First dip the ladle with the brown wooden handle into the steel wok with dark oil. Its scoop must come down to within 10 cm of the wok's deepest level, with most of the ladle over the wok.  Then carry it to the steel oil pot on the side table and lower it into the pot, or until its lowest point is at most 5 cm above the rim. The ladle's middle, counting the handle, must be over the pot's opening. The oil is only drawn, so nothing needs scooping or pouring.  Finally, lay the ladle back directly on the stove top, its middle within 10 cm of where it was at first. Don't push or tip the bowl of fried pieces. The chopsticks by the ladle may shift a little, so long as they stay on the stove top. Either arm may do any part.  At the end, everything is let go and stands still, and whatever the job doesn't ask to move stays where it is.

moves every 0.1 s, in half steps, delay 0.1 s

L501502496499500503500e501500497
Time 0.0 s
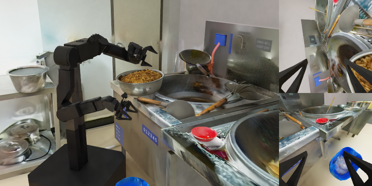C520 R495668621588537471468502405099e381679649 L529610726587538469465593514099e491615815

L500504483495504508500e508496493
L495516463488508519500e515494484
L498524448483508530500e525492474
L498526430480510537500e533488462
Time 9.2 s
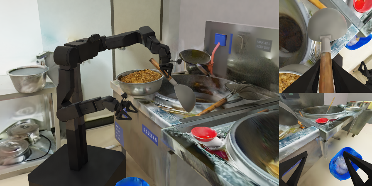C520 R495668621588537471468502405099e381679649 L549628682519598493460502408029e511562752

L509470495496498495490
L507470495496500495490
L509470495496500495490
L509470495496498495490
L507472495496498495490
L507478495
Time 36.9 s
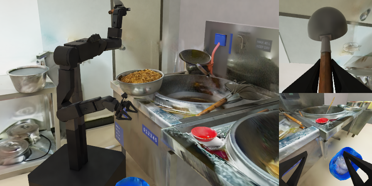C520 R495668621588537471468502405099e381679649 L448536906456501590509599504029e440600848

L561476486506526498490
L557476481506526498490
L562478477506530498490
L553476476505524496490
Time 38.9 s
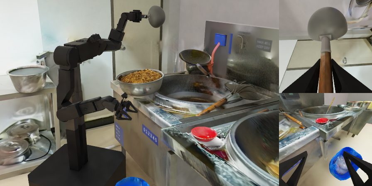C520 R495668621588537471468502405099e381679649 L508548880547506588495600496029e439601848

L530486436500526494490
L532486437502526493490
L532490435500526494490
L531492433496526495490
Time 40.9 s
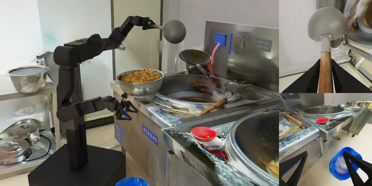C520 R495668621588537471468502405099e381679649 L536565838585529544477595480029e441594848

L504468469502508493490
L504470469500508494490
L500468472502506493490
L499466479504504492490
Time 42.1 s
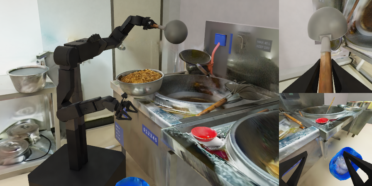C520 R495668621588537471468502405099e381679649 L537564833587529540476595482029e442592848

L496488501
L498490501
L500494500
hold
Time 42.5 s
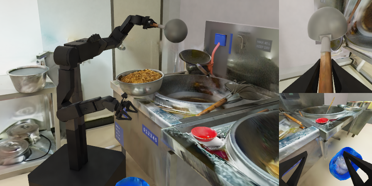C520 R495668621588537471468502405099e381679649 L537562833587528540478596481029e442591848

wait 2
L510512475495506504490
L521524448490512508490
L530534431492516514490
L532544429494516517490
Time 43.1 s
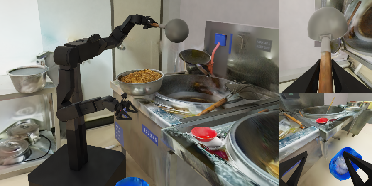C520 R495668621588537471468502405099e381679649 L539562827589530533477594476029e443590847

L528548432492514518490
L527550435492512520490
L524550432492512520490
L524550432490510519490
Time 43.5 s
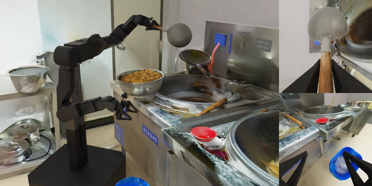C520 R495668621588537471468502405099e381679649 L543567814589540521467590471029e447583846

L522550432492510518490
L520552433492508520490
L518552432491508522490
L516550434493508522490
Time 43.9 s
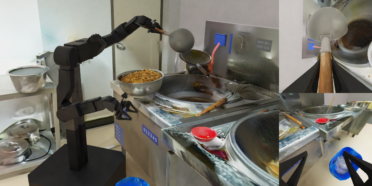C520 R495668621588537471468502405099e381679649 L547572800586550511456583465029e453577844

L515550437491506522490
L515554437489504523490
L515550437492502520490
L512552438493502522490
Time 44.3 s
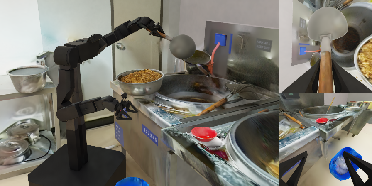C520 R495668621588537471468502405099e381679649 L550578786580560502445574460029e460569840

L508554435494502524490
L510554439494502524490
L510554439496500523490
L511554443496498523490
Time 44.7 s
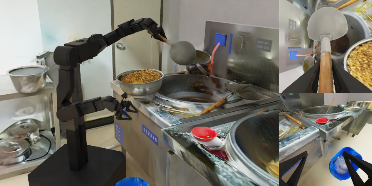C520 R495668621588537471468502405099e381679649 L551584772571570496436563456029e468563834

L511552443496500523490
L512552446497496522490
L516550450497492522490
L516550451497494520490
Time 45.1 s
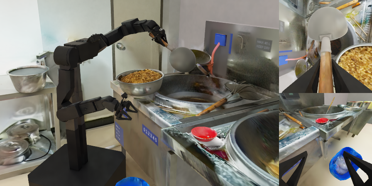C520 R495668621588537471468502405099e381679649 L551590757562578493428553454029e477557826

L514550450497492520490
L514550452497490520490e542478446
L516548450499490520490e543478442
L514546450499488520490
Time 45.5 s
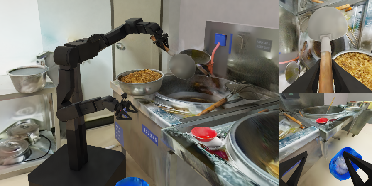C520 R495668621588537471468502405099e381679649 L552597744552585491424542451029e485553815

L514546450497486520490
L514546452494484519490
L512540446494482517490
L512536445494482517490
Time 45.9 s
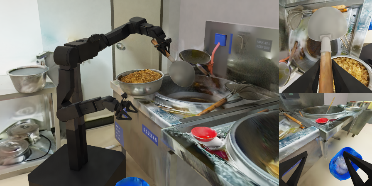C520 R495668621588537471468502405099e381679649 L552604731542591493424531443029e493550803

L511534443494484517490
L511536443493480515490e530496431
L514538446495478515490e529496428
L518536449498478511490
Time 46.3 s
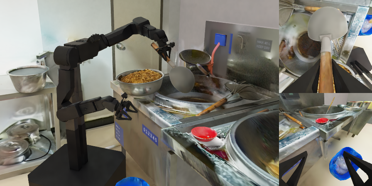C520 R495668621588537471468502405099e381679649 L551608717533594491428519434029e500549790

L516540450496476512490
L514538446493474511490
L510532445493476509490
L509534443492478507490
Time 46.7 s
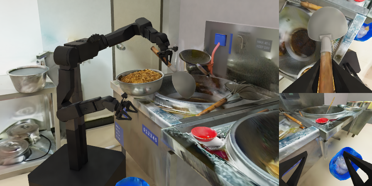C520 R495668621588537471468502405099e381679649 L550614705527596493437512423029e505550776

L513528442492476507490
L514530444492476507490e515518435
L512536445492476507490
L513540448496476506490
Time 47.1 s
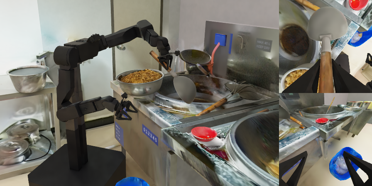C520 R495668621588537471468502405099e381679649 L549618691524597492448506415029e508553763

L515538458494478507490
L509556473496484506490
L510570486496486506490
L511558500499490504490
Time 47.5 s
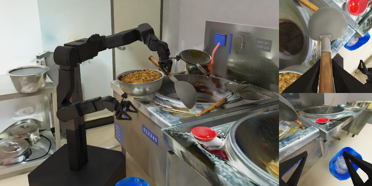C520 R495668621588537471468502405099e381679649 L549624681523597491457502410029e510558753

L508564510501494504490e517554505
L506572517e517560511
L504560516
L493558522
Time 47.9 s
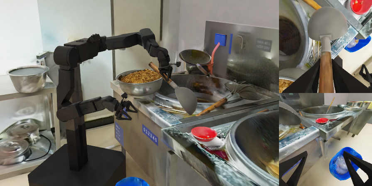C520 R495668621588537471468502405099e381679649 L548635680522597491460500409029e512566751

L496556525
L492560531
L485570535
L477572536
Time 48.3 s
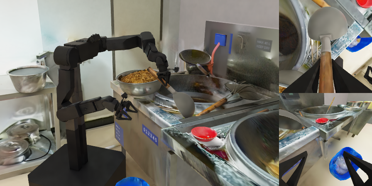C520 R495668621588537471468502405099e381679649 L546643681523597491460500408029e514572752

L471578536
L464590541503500508490
L461600544505500509490
L466600547507500508490
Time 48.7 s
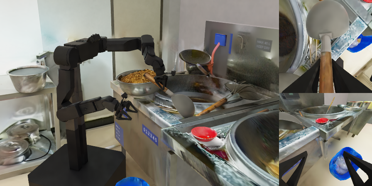C520 R495668621588537471468502405099e381679649 L542651683524596488460499408029e515578755

L472598544507500506490
L476598545505500507490
L474598546505500507490
L483572540507500506490
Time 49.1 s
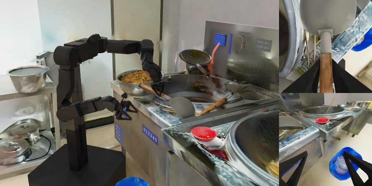C520 R495668621588537471468502405099e381679649 L537663686524596488458499409029e516587758

L487564539507502506490
L493562539506504504490
L490566542507502506490
L489564545509502507490
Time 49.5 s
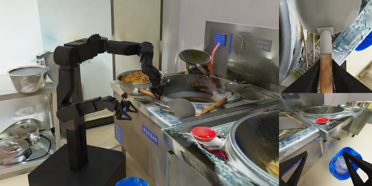C520 R495668621588537471468502405099e381679649 L536669688524596487456498410029e516591760

L492560543508502505490
L494558543508502504490
L494556541508502505490
L494552541508500505490
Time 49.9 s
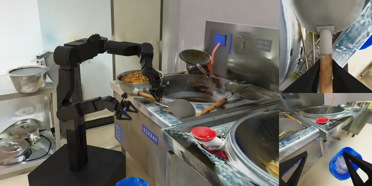C520 R495668621588537471468502405099e381679649 L536673689523596486453499412029e515594761

L495550538507500506490
L494554541507502506490
L496554542508500505490
L495550540508498505490
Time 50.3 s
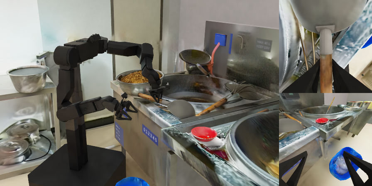C520 R495668621588537471468502405099e381679649 L535675690522596485451498413029e515594762

L497544537508498504490
L497542537508498504490
L497540537508496505490
L497538537508496505490
